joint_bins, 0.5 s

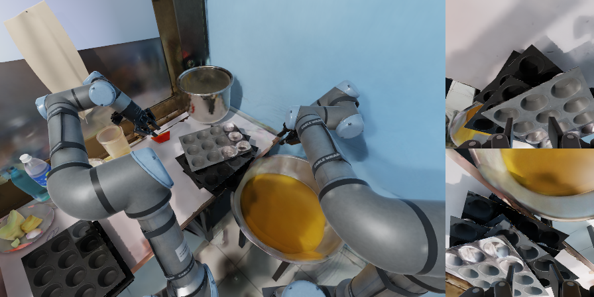R joints -99 -98 -93 -74 124 87, 560 -290 312, 16 54 -83, -99 10 -12, 40. L joints -64 -119 -58 -111 62 -45, 669 256 310, -4 -54 -84, 97 -23 10, 40. Camera -61 -4 952, 68 -4 -73, -8 -100 -3

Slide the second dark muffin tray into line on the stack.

126 123 128 133 135 142 117 128 119 138 123 122 117 117
